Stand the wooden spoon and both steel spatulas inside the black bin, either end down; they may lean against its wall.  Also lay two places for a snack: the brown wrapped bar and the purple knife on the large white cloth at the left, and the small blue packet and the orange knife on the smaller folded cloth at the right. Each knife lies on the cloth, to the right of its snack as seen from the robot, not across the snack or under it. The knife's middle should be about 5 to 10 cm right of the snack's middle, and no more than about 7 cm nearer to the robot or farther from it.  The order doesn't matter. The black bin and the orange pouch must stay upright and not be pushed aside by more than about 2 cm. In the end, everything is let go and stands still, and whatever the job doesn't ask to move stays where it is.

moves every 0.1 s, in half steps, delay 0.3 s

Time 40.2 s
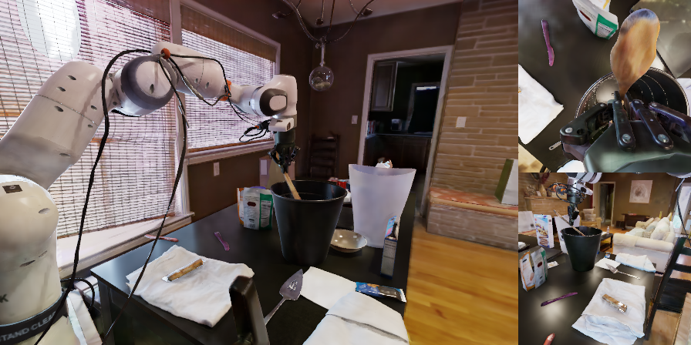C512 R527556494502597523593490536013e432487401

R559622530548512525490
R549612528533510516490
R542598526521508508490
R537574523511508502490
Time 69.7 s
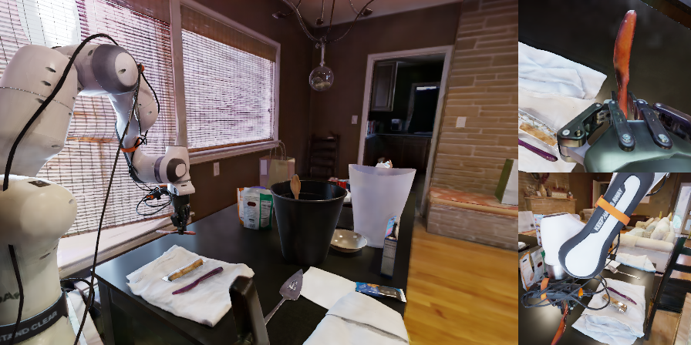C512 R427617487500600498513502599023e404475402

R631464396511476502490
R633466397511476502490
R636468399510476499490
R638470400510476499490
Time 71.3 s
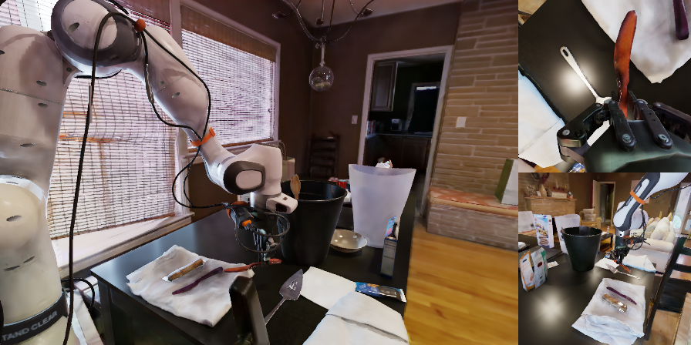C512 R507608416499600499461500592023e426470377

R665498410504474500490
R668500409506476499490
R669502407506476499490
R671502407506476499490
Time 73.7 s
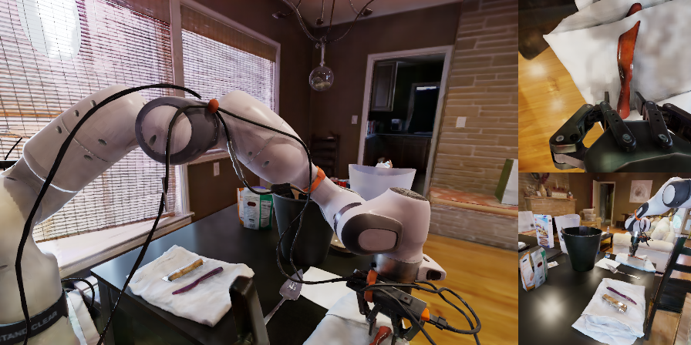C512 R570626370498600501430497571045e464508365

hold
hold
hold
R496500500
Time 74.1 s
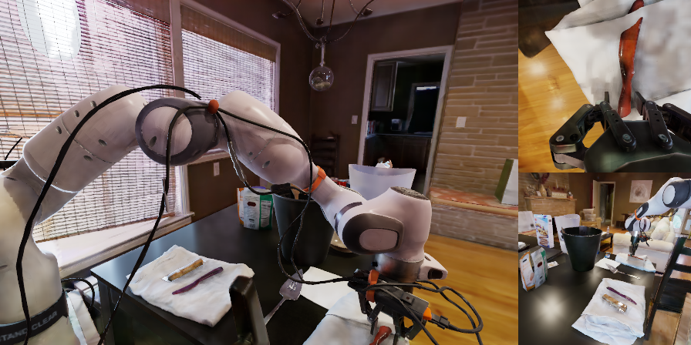C512 R570625371499600502430498571045e464508365

R496500500
R496500500
R496500500
R496500500
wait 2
R498496499
R498496499
R498496499
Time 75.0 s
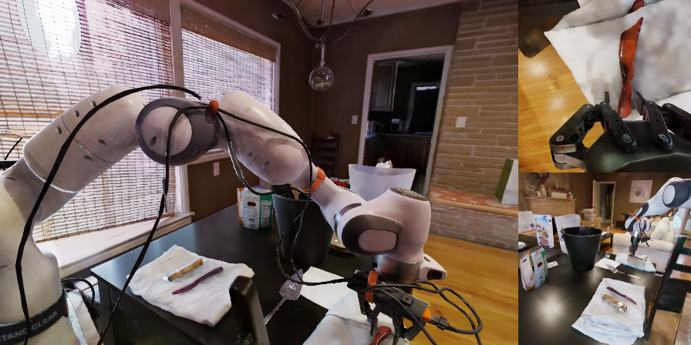C512 R570626371499600502430498571045e464508365

R498496499
R498496499
R498496499
R498496499
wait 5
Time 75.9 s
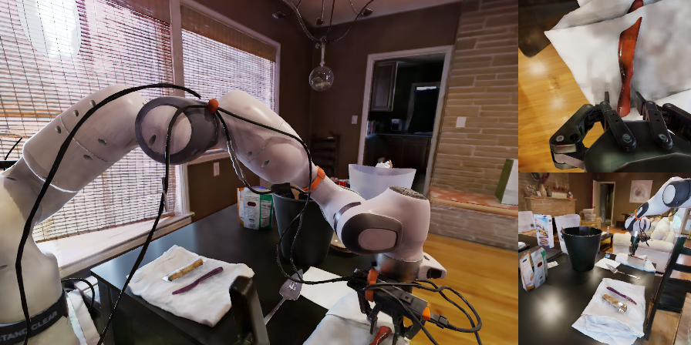C512 R570625371499600502430498571045e463507365

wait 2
R500480500498502499500
R502458501497502498500
R505432510486508482500
R506412520475514465500
R505424534464520449500
R499442547460524440500
R496462556462526432500
R498476560467528428500
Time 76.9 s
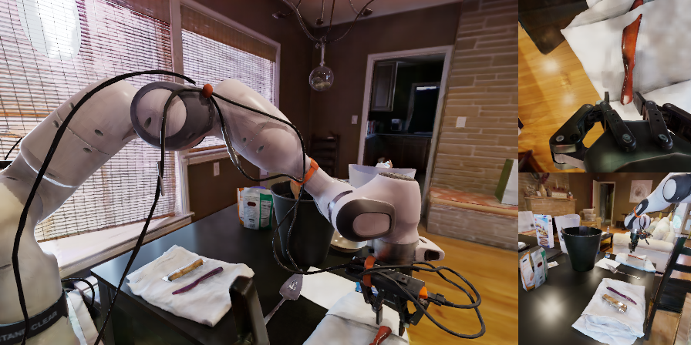C512 R574615372514599491434516574045e458501372

R506484570480532426539
R518488580489532423539
R536502600511534426535
R550514616525532430525
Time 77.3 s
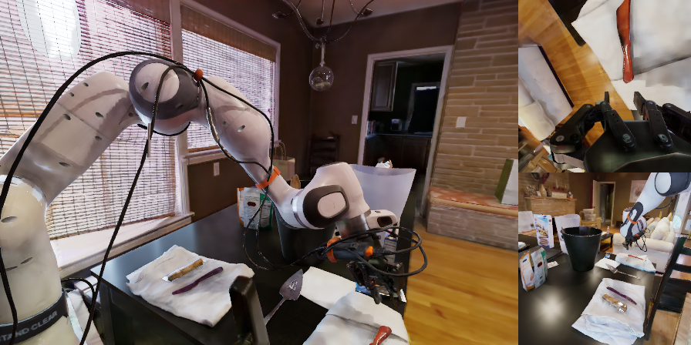C512 R574608381543585470457549576049e448497391

R559530621546528453516
R562542616562526473507
R562550612569522496500
R559554610574518511500
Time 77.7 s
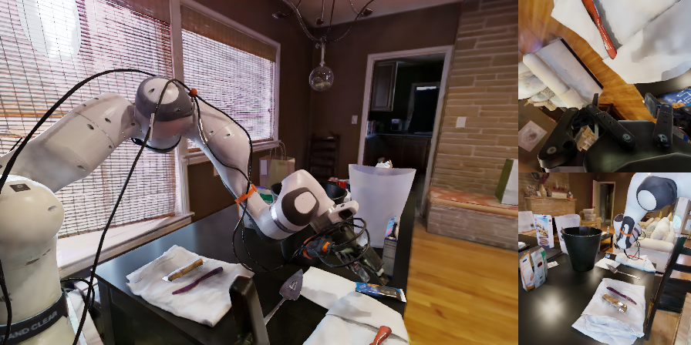C512 R576607397563571469489548587084e440504408

R553554604567514521500
R547552598558512524500
R539546574538506522500
R532546558524502515500
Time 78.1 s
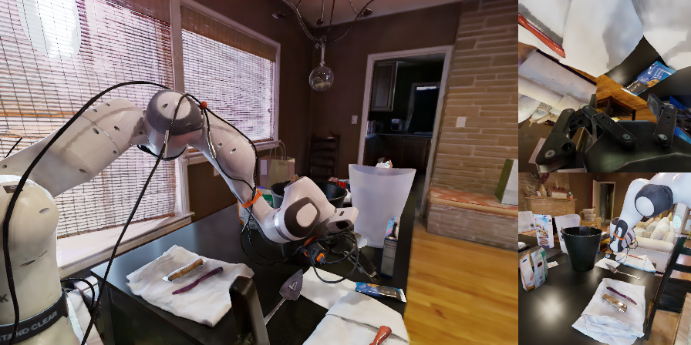C512 R581616412561578487500517598084e446509405

R522538540513500510500
R515536528507500507500
R512532522504498505500
R511528516503498507500
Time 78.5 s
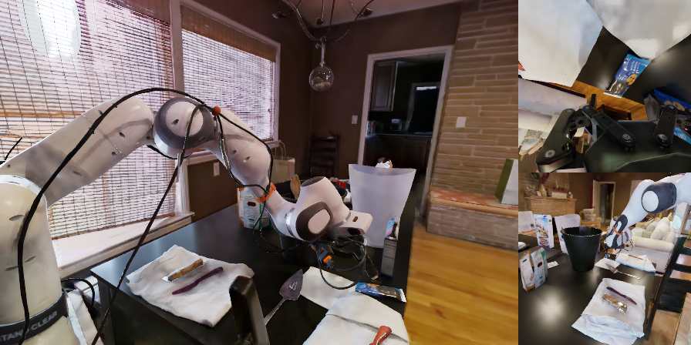C512 R585619419555583497502502600084e454510396

R510524514
R511522512
R514516511
R513508510
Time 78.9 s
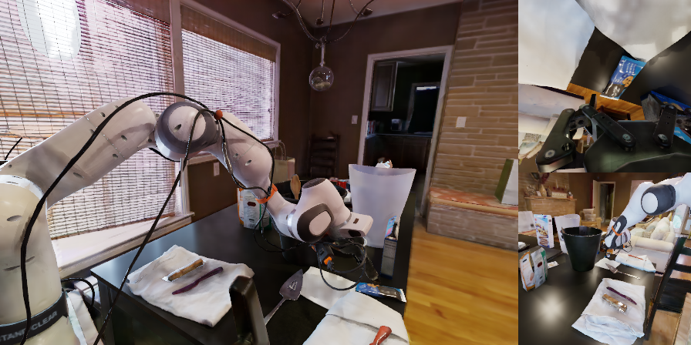C512 R585621420554584498502501600084e455512395

R509502508
R505498508
R500496504
R499496502
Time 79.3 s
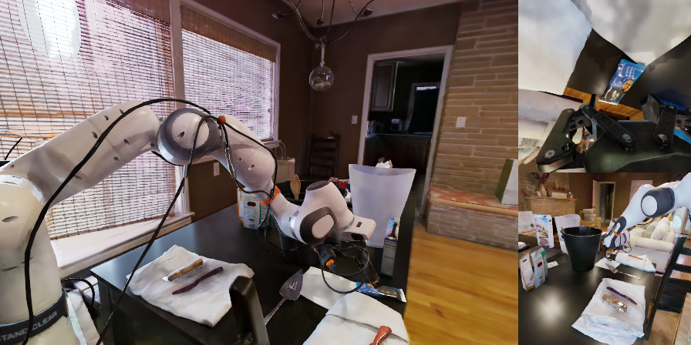C512 R587623421552585499502500600084e457514394

R497498498
R497498498
R497498498
R497498498
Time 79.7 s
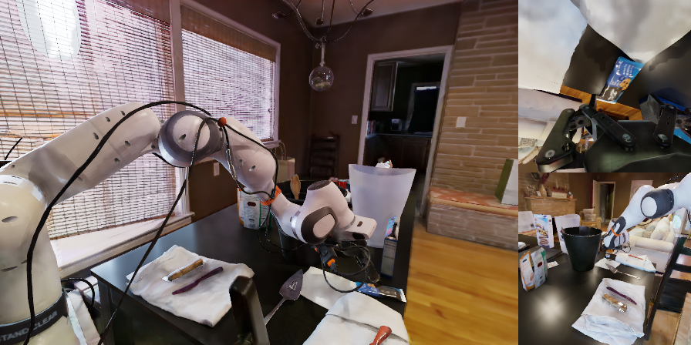C512 R587623422552585500501500600084e457515394

R495498497
R497498498
R497498498
R497498498
R497498498
R497498498
R497498498
R495498497
R497498498
R497498498
R498496499
R498496499
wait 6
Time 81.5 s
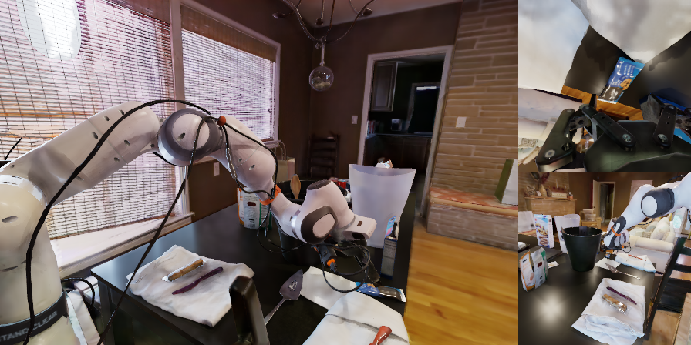C512 R587623422552585500501500600084e457515394

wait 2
R512516500
R522530499
R532548498
R542564500
R544564501
R537560504
R531542507502498497479
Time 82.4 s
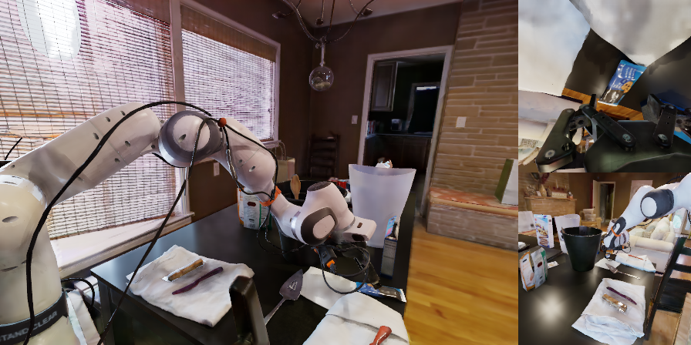C512 R587625421552586499502501600084e457516394

R527526510505498496479
R524514510505500496484
R522510509505500496494
R521510508
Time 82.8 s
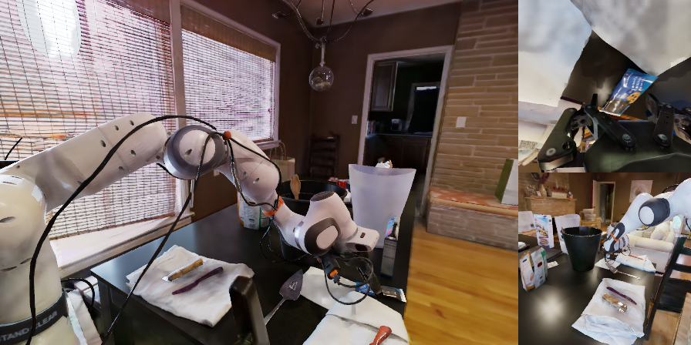C512 R589632420552586498501502600070e459523394

R519512507
R517512506
R515508507
R510502506
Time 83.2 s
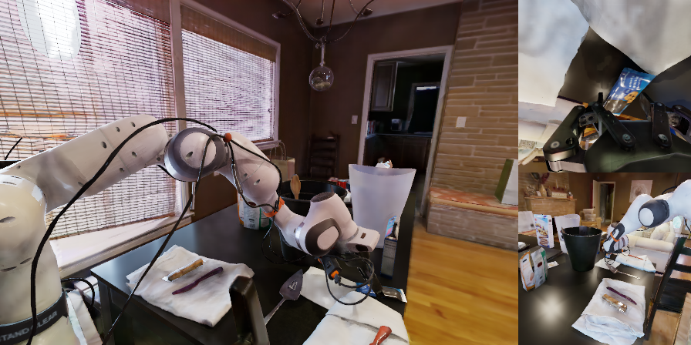C512 R590632421552585498501501600064e460524394

R506496506
R501494506
R499496502500500500460
R497498501500500500460
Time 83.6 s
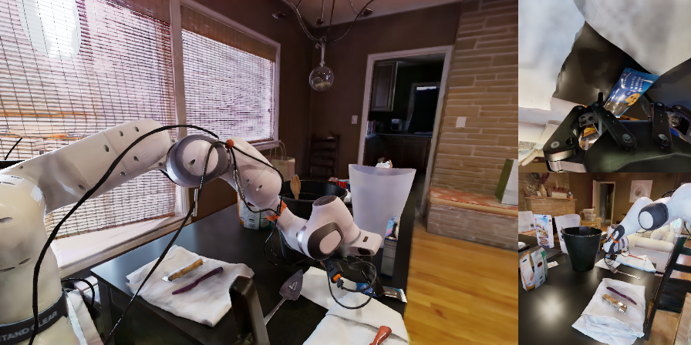C512 R592634421553585499501500600064e461527393

R497500498500500500460
R497500498500500500460
R495502497499500502460
R495502497499500502460
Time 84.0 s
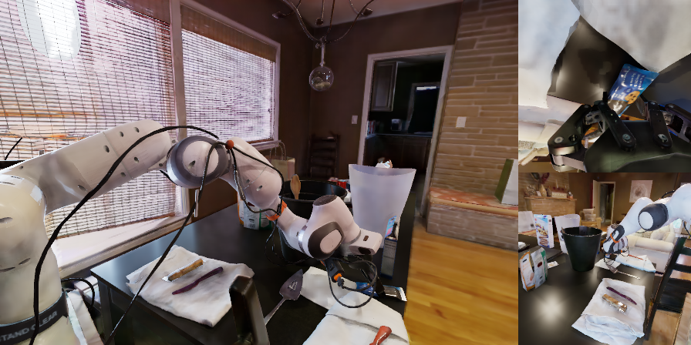C512 R593633422553585500501500600047e461527393

R495502497499500502460
R495502497
R495502497
R495500497
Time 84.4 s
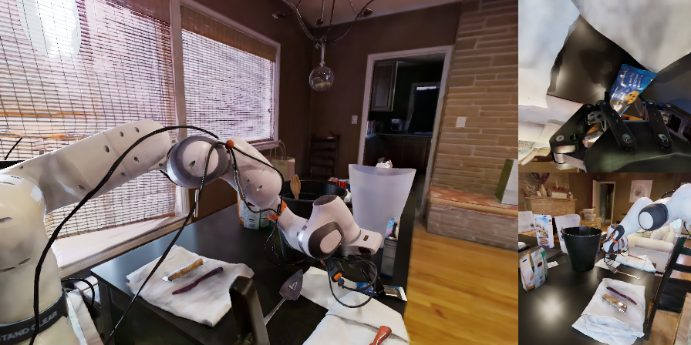C512 R593633422553585500501500600044e461527393

R495502497
R495502497
R495500497
R495500497
R495500497
R495502497
R495502497
R497502498
R496502500
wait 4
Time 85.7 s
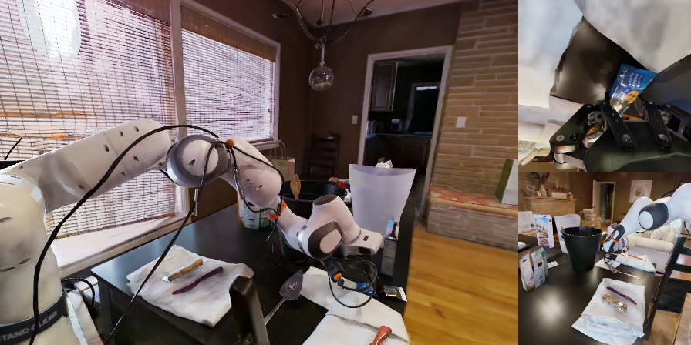C512 R592633421553585500501500600044e461526393

R498480499
R500458496
R511426467499492502490
R524394439499486502490
R533386394500474504490
R538392356500464507490
R518408332500450507490
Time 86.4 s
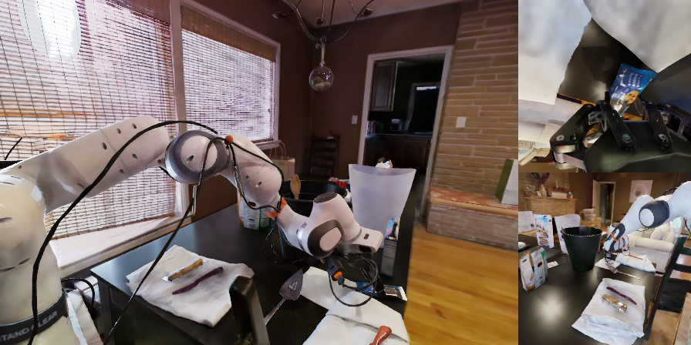C512 R592630419552585500499501600044e461523391

R499420325501442506490
R453430341502430501490
R415438360501424498490
R372448403501424494490
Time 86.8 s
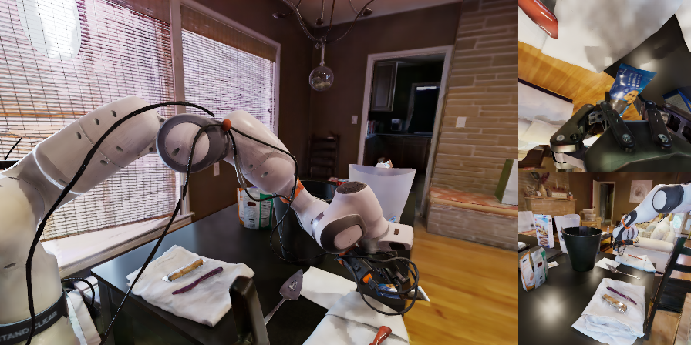C512 R595618399547588509481500598043e463512373

R340458435503426492490
R323474474502438489490
R319486495503448488490
R356522500501466487490
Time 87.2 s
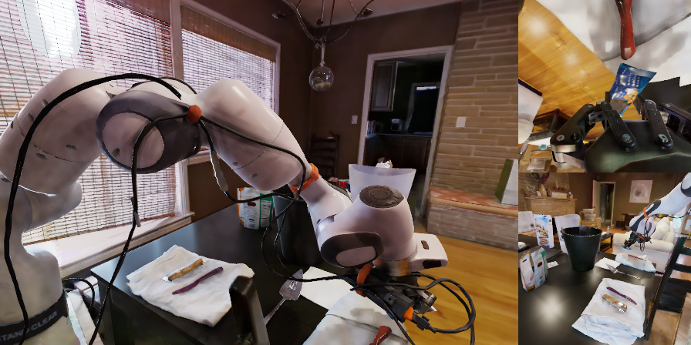C512 R584612380538588528445497584043e460501346

R396550496500480488490
R451562484500494488490
R492560479500502488490
R525542475502508489490
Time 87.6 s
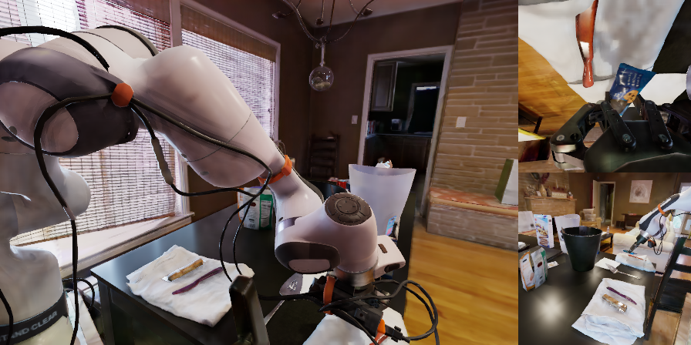C512 R554616383528586542421496562043e450492330

R541532472502510489490
R549516467502510489490
R550506465499510490490
R550504465501512491490
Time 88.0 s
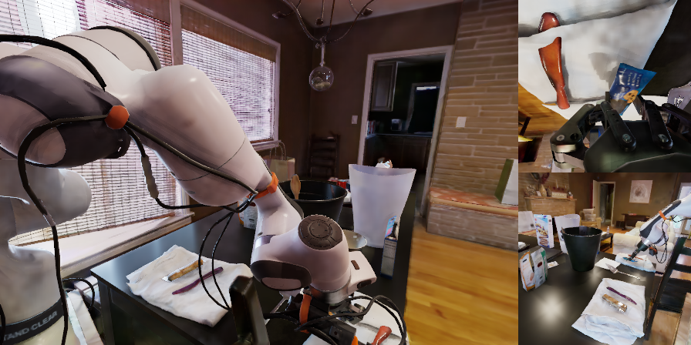C512 R546624385527586543419496559043e450494327

R550504465501512491490
R550504465501512491524
R550502465500512493524
R543504468500510493524
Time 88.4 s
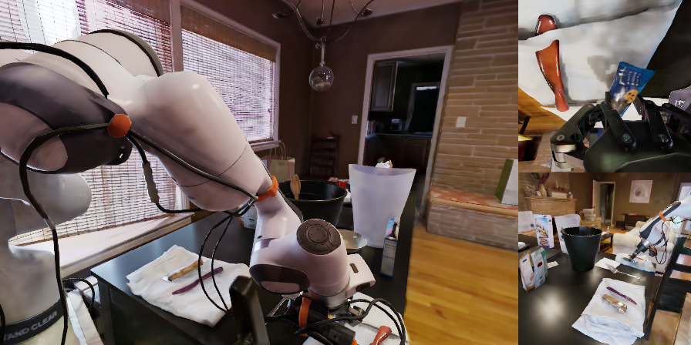C512 R546625385528586543419497558042e451495326

R533502478500508496516
R521498492499504497507
R511496502
R502494504
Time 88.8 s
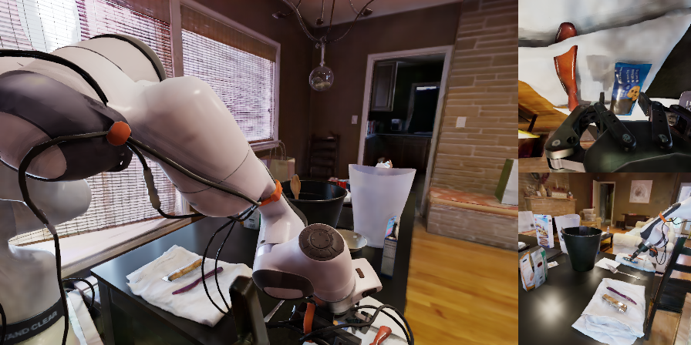C512 R551626380532585542422499562066e452497325

R497496505
R495496504
R494498501
R495498497
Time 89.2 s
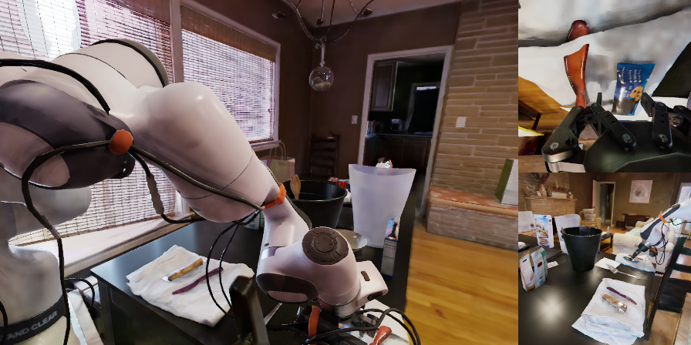C512 R553626380533584542422500563066e452498325

R496498495
R496496495
R497496498
R497496498
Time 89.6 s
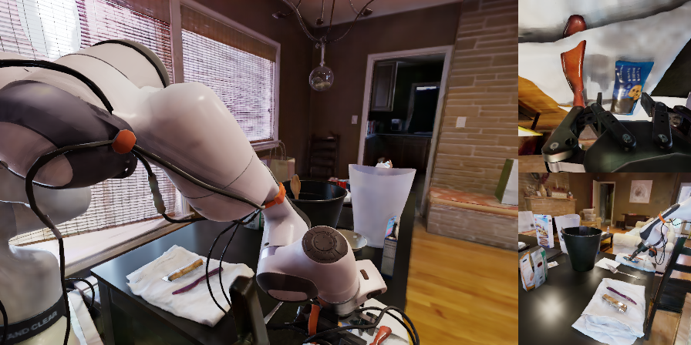C512 R553626381533585542422500562066e453498326

R496496500
R496498500
R494500499
R493502500
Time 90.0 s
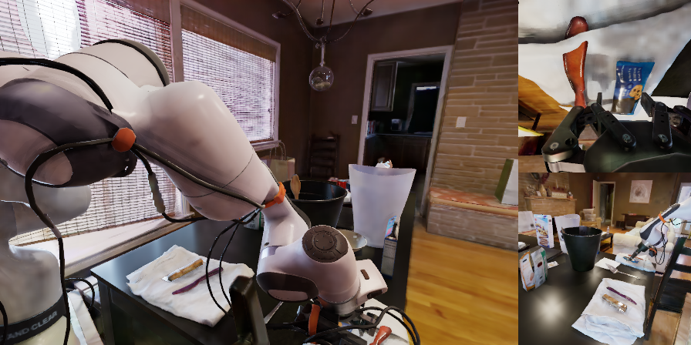C512 R553625381533585541422500563066e453498326

R496502500
R496500500
hold
hold
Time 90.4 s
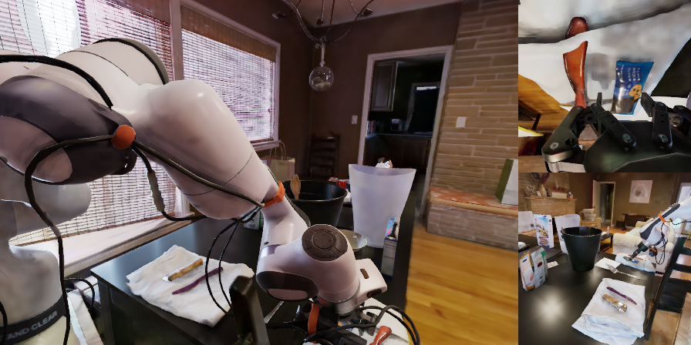C512 R553625381533585541422500563066e452497326

R497478498
R492458495
R475436522493496507500
R455420550484492514500
R404430560488486511478
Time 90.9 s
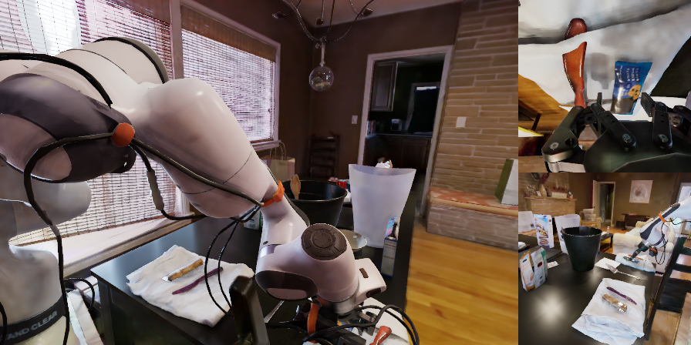C512 R553624380533585541422500563066e452496327

R360446554492484505478
R324476541499482502482
R306498527502484501492
R314520518505482496500
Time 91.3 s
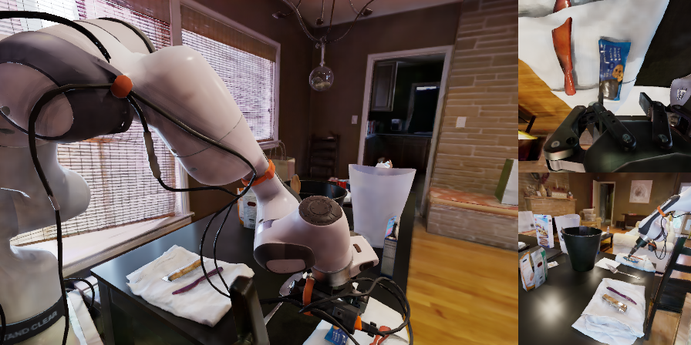C512 R544614389528588538418501558052e446486332

R326530521504482493500
R363538504508486491500
R398540490511490490500
R446536492514492490500
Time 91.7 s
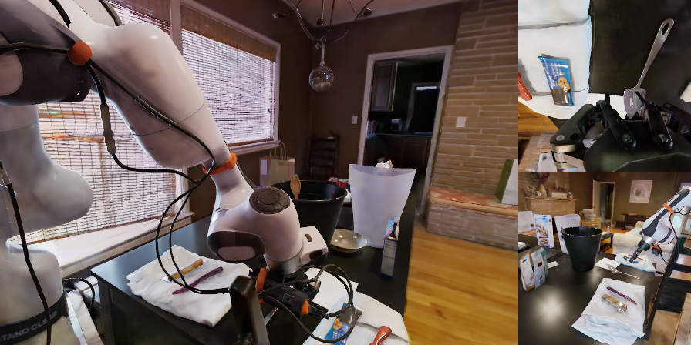C512 R520616393523588541415498552044e438479330

R485532505514494490500
R511516516514496490500
R522506521511496490500
R525498520508496491500
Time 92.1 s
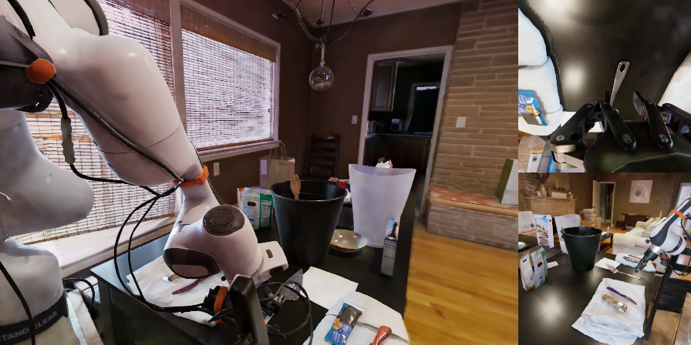C512 R501623390522588542413499549044e435480324

R527494514505498492500
R528492512505498492500
R528492512505498492500
R523494512504498493500
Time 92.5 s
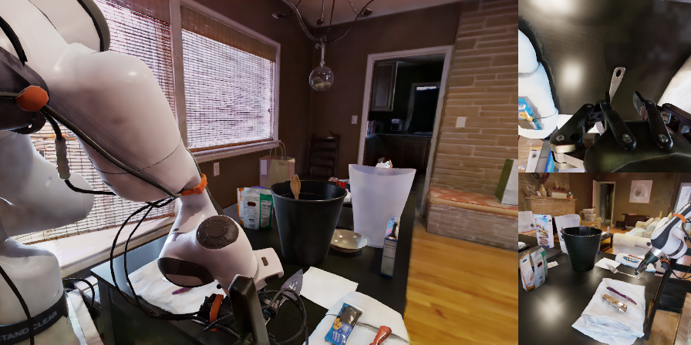C512 R500626390522587545412498548044e437484320

R518496513505498496500
R511496509
R505498508
hold
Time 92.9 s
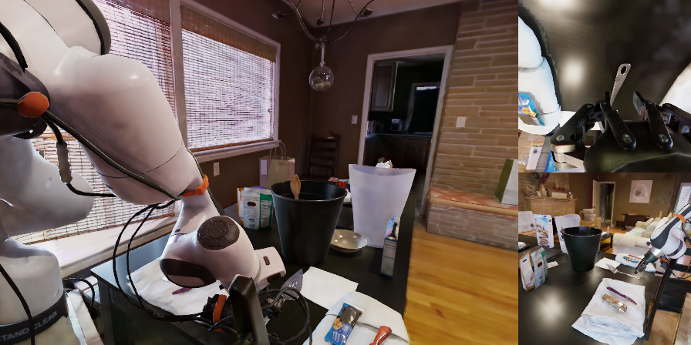C512 R502625391525585546412500547044e438485319

hold
R498498496
R498498496
R498498496
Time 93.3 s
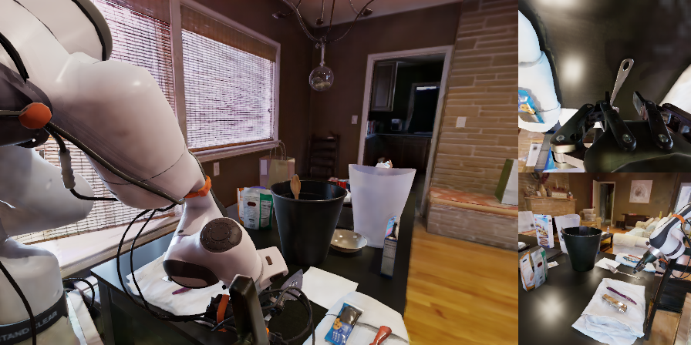C512 R503625392525585547412500547044e438486318

R496498495
R496498495
R496500495
R495500497
R494500499
R494500499
R497500498
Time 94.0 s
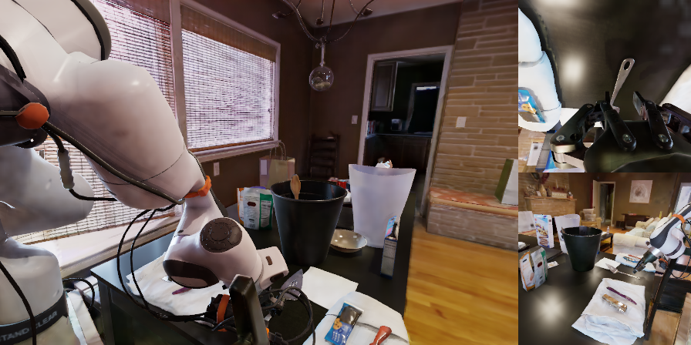C512 R504625392525584547412500547044e438486317

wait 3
R506516506
R512534515500502500500
R513546517
R515554521
R516548519
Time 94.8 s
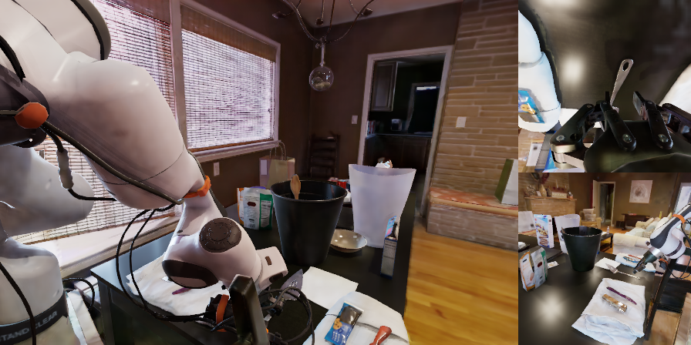C512 R503625392525585547412500547044e438487318

R515540517
R514534511
R514530508
R513526506
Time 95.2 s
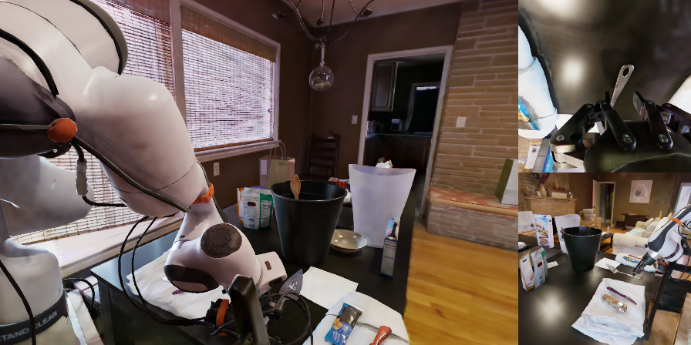C512 R503630393525585546412500547044e442489319

R512522507
R512520507
R511518509
R511518509
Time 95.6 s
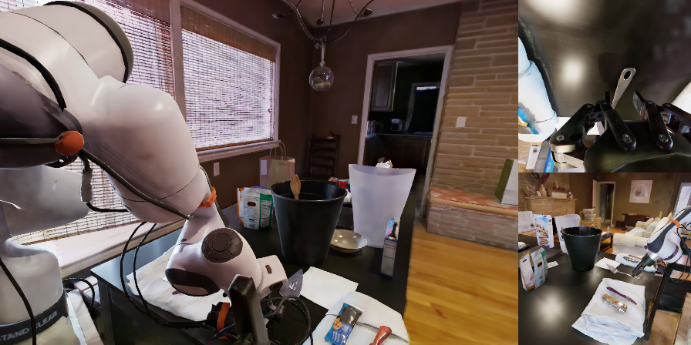C512 R503631393525585547412500548044e444491319

R509516508
R507512507
R505508503
hold
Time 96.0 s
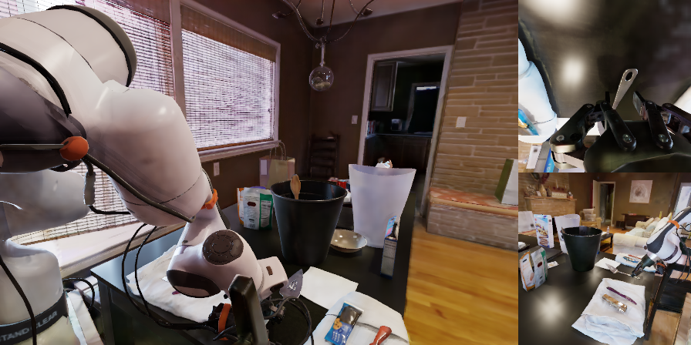C512 R504632394525585547412500548044e445492319

hold
hold
hold
R497498498
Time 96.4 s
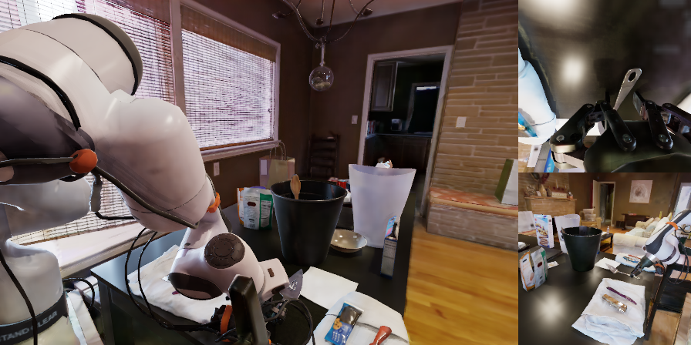C512 R505634395526584547412500548044e446494319

R497494498
R497494498499500502460
R497494498499500502460
R494496499499500502460
R490492496498500503470
R489492498498500503480
R489492498498500503485
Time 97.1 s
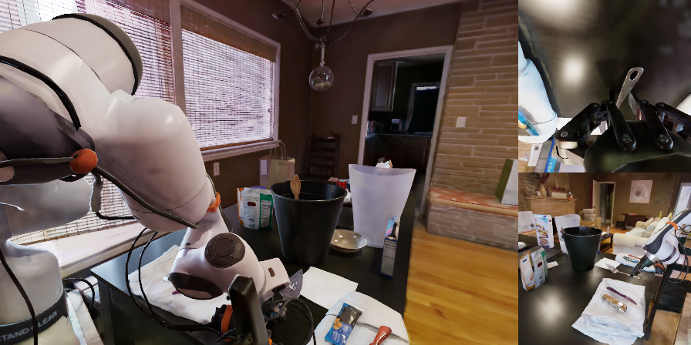C512 R506633395526584547412501548025e446494319

R489492498498500503486
R489492498498500503486
R489492498
R489492498
R489492498
R489492498
R492492497
R497494498
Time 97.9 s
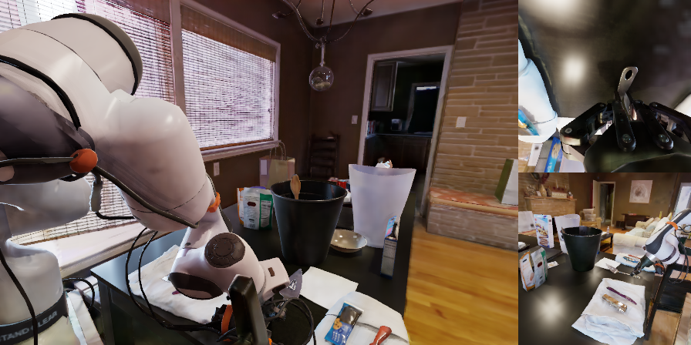C512 R505633395526584547412501548014e446494319

R501494498
R503496499
hold
hold
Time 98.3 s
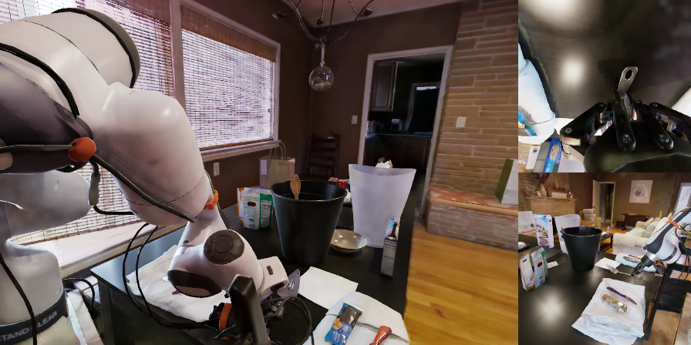C512 R504632394525585546412500548014e445492320

hold
hold
R501480503
R501458503502498501490
